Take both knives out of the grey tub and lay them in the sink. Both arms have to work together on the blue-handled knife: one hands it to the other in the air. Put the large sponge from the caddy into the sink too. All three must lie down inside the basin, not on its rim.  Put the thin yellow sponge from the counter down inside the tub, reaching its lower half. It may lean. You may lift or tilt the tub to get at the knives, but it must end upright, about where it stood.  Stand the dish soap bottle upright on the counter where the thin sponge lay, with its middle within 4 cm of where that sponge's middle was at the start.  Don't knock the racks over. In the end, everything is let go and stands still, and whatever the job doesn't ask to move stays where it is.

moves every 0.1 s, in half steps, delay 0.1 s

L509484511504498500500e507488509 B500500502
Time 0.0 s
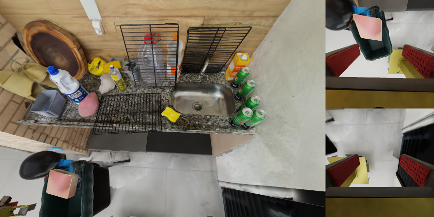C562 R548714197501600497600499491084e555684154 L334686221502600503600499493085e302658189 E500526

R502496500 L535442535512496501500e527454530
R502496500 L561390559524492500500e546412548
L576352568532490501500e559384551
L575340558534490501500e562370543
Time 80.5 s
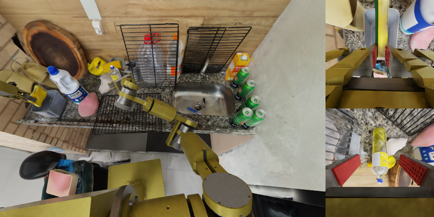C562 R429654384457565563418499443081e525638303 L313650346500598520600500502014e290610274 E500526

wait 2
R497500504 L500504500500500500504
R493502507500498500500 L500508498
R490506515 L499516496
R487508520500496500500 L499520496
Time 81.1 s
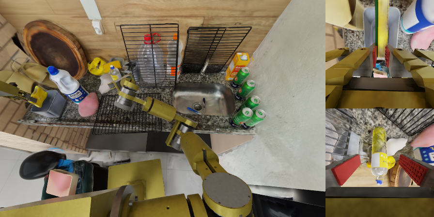C562 R428655385456565563418500443081e525638303 L314651345500598520600500502014e290611274 E500526

R485508520e484498498 L499524496
R487508520500496500500e484498498 L500526498
R483508520 L500526498e507524495
R485508522 L500526500e507524495
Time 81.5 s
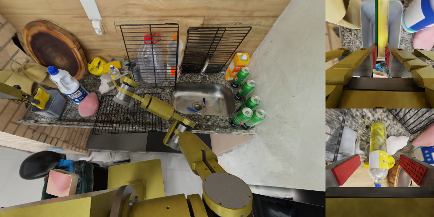C562 R424657389454564561420500440081e522638303 L313656345499598520600500502014e289615273 E500526

R483504522 L502526500
R483504522 L500526498
R483504522 L500526498
R483502520 L500526500
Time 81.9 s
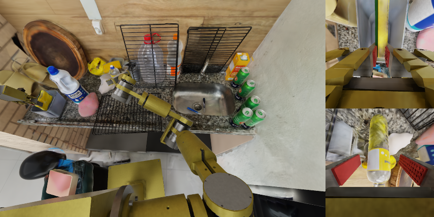C562 R421659394454565561420500440081e520635304 L314662345500598520600500502014e290619271 E500526

R485502520 L500524500
R485502522e492474513 L500526500
R488502516e496476512 L500526500
R492500513 L500526498
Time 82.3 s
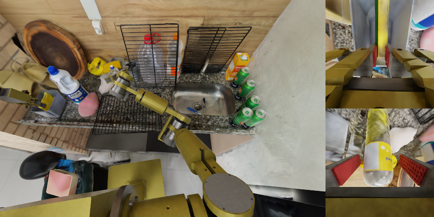C562 R418659398454564561420499440081e517632306 L314667345500598520600500502014e290622270 E500526

R495500505500498498494 L500526498
R498498502500498500494 L500526500
R500498500500500500494 L498524500
R500498500500500500488 L500522498
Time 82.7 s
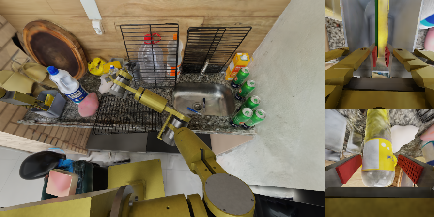C562 R417659400454564561420499440076e517630307 L314673345500598520600500502014e289625268 E500526

R500498500500500500488 L500520498
R500500500500500500488 L500518498
R500500500500500500488 L500512500
R500498500500500500488 L500508500
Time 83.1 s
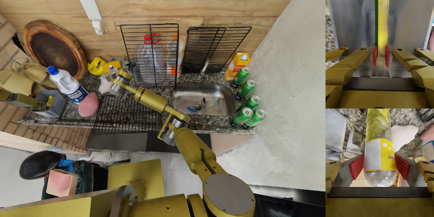C562 R417659400454564561420500440060e517630307 L314677345500598520600500502014e289627267 E500526

R500498500500500500488 L500504500500500500526
R500498500500500500488 L500500500500500500526
R500494500500500500488 L500498500500500500520
R500490500500500500494 L500500500500500500505
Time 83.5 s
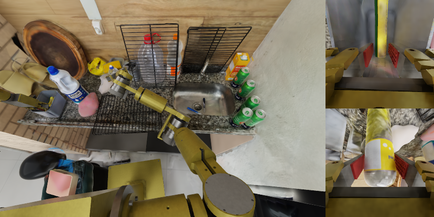C562 R417659400454564561420499440057e517630307 L314677345500598520600500502034e289627267 E500526

R502482498500500500494
R503476496500500500494
R505474493500500500504 L500494500
R508476489 L500490500
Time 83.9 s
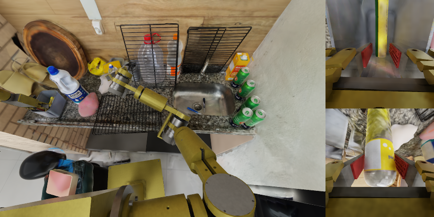C562 R417656399454565561420500440057e517629308 L314677345500598520600500502038e289627267 E500526

R510476487 L500482500
R510476487 L500476500
R508478487 L500474502
R508478487 L500474502
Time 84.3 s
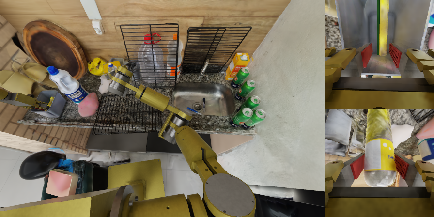C562 R419651396454565561420500440057e518628308 L313674345499598519600500502038e289625268 E500526

R510476487 L500472500
R510476489 L500472500
R510478489 L500472502500500500540
R508478487 L500474502500500500540
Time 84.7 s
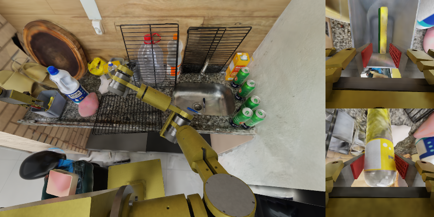C562 R421647394454565561420500440057e520627309 L313668345499598520600501502042e289622269 E500526

R508476487 L500474500502500500535
R510476487 L500472500502500500517
R510476487 L500472500500500500506
R508478489 L500474502
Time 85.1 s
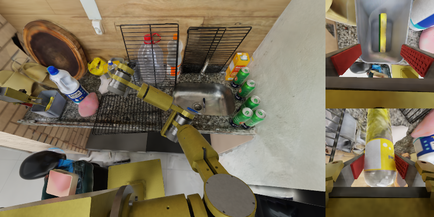C562 R423643391454565561420500440057e521627309 L313663345499598520600501502080e289620271 E500526

R508476489 L500474502
R510478487 L500474500
R507482491 L500480500
R505488495 L500486502
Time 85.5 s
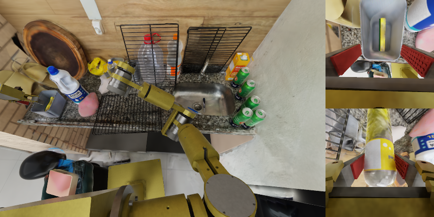C562 R425639388454565561420500440057e522626310 L313658345499598520600501502081e290617272 E500526

R503492496 L500492502
hold
hold
hold
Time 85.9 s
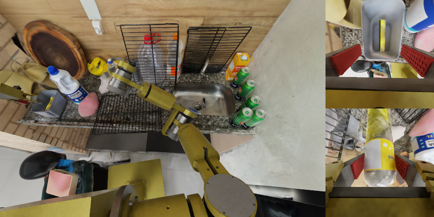C562 R426637388454565561420500440057e522625310 L313656345499598520600501502081e290616273 E500526

R506502501e502500500
R522506501496500497500e506504499
R544514500491498495500e510506497
R563518499484496496500e517510496
R580522493482494495500e523514495
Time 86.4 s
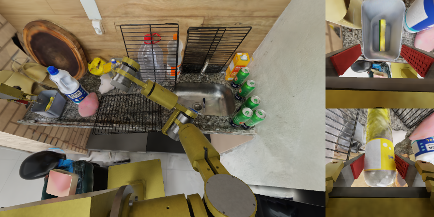C562 R432639388455569557421499439057e524626310 L313656345499598520600501502081e290616273 E500526

R591524483480490495500e527516492
R599524472479484495500e530518490
R600520462480480499500e530520488
R602512452483476504500e533524484
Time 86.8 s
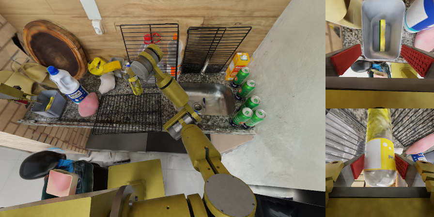C562 R452644383453578541428493431057e529630308 L313656345499598520600501502081e290616273 E500526

R602508440487470506500e533524484
R598500433491466509500e531522482
R595494429496464512500e529520482
R591490426502464514500e527520482
